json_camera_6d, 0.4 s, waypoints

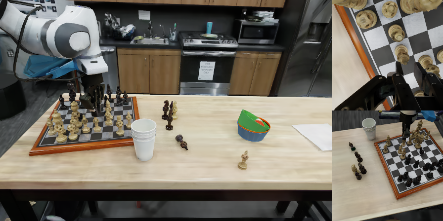R -254 5 744, -4 87 49, 17 -48 86, 24. Camera 481, 3 -87 -49
{"arm": {"position": [-0.254, 0.005, 0.744], "rotation": [-0.985, -0.112, 0.127, 0.166, -0.478, 0.863], "gripper": 0.024}}

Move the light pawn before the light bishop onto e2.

{"arm": {"position": [-0.237, -0.029, 0.766], "rotation": [-0.928, -0.205, 0.313, 0.373, -0.449, 0.812], "gripper": 0.025}}
